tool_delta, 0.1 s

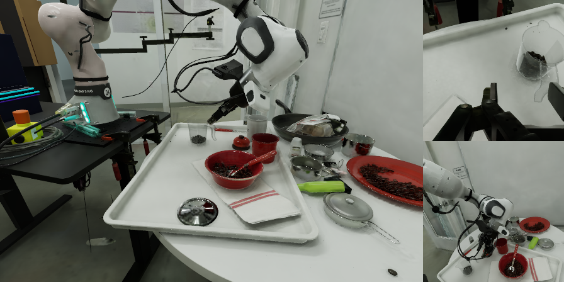R 12 220 684, -60 69 39, 47 -9 88, 55. Camera 362, 0 41 91, 100 0 0

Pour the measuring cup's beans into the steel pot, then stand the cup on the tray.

R495542510499518513501
